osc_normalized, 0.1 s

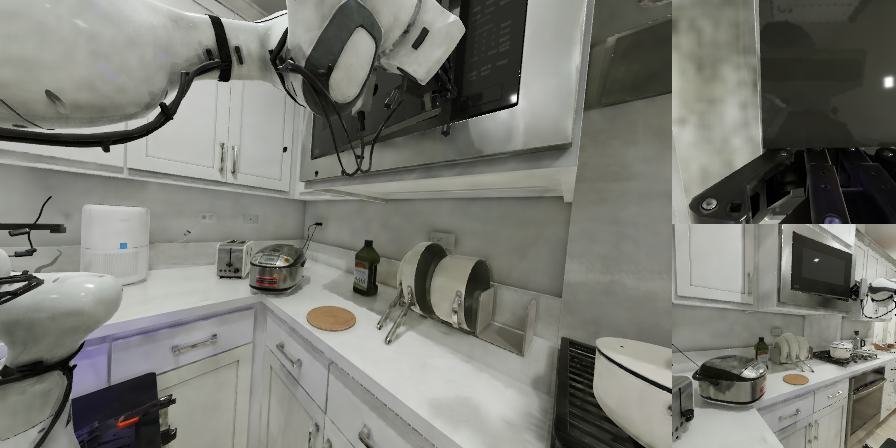R 573 -453 638, 100 0 0, 0 -2 100, 0. Camera 136 -618 381, 69 72 -3, 72 -69 7

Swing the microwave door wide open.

[-0.067, 0.004, 0.000, 0.004, 0.003, 0.039, 1.00]
